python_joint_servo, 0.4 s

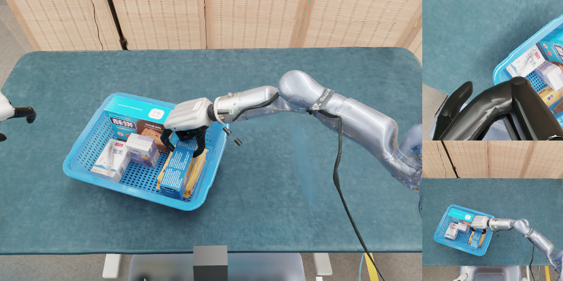R joints 61 -108 68 -57 -65 -40 -55, 376 75 102, -53 14 -83, 26 97 0, 41, tips -20 92 118, -34 128 136, -34 78 86, -46 79 69, -62 78 62. L joints -26 -43 8 -77 116 83 -3, 339 397 236, 11 -14 -98, 60 -78 18, 50, tips 22 91 120, 39 133 134, 37 79 83, 48 81 66, 63 82 57. Camera 1 -6 694, 57 3 -82, 3 -100 -1
right.servo_j([1.058, -1.892, 1.191, -0.998, -1.128, -0.705, -0.968])
right.gripper.move(0.041)
right.move_thumb(-0.020, 0.092, 0.118)
right.move_index(-0.034, 0.128, 0.136)
right.move_middle(-0.034, 0.078, 0.086)
right.move_ring(-0.046, 0.079, 0.069)
right.move_little(-0.062, 0.078, 0.062)
left.servo_j([-0.449, -0.751, 0.133, -1.338, 2.029, 1.456, -0.052])
left.gripper.move(0.050)
left.move_thumb(0.022, 0.091, 0.120)
left.move_index(0.039, 0.133, 0.134)
left.move_middle(0.037, 0.079, 0.083)
left.move_ring(0.048, 0.081, 0.066)
left.move_little(0.063, 0.082, 0.057)

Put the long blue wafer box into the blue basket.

right.servo_j([1.058, -1.898, 1.193, -0.991, -1.126, -0.705, -0.972])
right.gripper.move(0.056)
right.move_thumb(-0.020, 0.092, 0.119)
right.move_index(-0.034, 0.127, 0.136)
left.gripper.move(0.055)
left.move_thumb(0.022, 0.092, 0.119)
left.move_index(0.039, 0.132, 0.134)
